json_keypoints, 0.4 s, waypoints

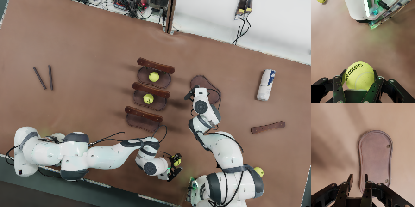R 564 -337 67, 26 -16 -95, 85 -43 30, 30. L 113 -288 56, 7 -50 -87, -86 42 -31, 64. Camera 367 -64 1436, 6 1 -100, 28 -96 1
{"right": {"points": [532.7, -318.4, 181.3, 542.9, -326.5, 59.4, 585.3, -347.9, 74.6]}, "left": {"points": [104.9, -228.9, 160.2, 77.4, -271.0, 43.4, 149.0, -305.9, 69.2]}}

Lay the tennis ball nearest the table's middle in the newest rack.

{"right": {"points": [549.7, -316.7, 150.0, 561.3, -323.2, 28.1, 604.0, -344.8, 43.7]}, "left": {"points": [149.9, -129.0, 210.2, 164.4, -158.5, 92.8, 189.1, -188.4, 111.2]}}
